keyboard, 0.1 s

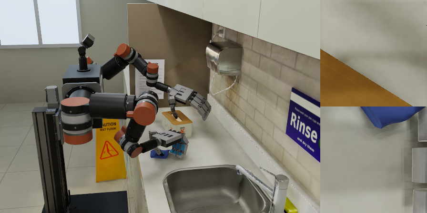R 38 824 1529, 3 100 4, -97 4 -23, 19, tips -98 -69 133, -95 -104 131, -64 -113 122, -40 -130 120. L 153 723 1840, 13 92 37, 99 -11 -8, 144, tips -104 36 147, -158 206 126, -126 220 127, -95 235 127. Camera 840, 0 34 94, 100 0 0

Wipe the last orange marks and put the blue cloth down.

R> r1 i2 q1 l2
